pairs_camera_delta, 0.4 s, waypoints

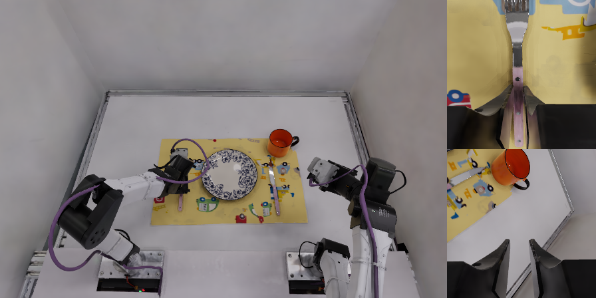R 308 60 808, -37 -41 83, 45 -86 -22, 23. L -159 142 1021, 0 0 100, 100 -1 0, 11. Camera 965, -1 -52 -85

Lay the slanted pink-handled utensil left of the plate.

R: position x=+0 y=+0 z=+0 grip=-1 | L: position x=+2 y=-9 z=-8 rotation rx=+1.8 ry=+1.2 rz=-0.4 grip=+21
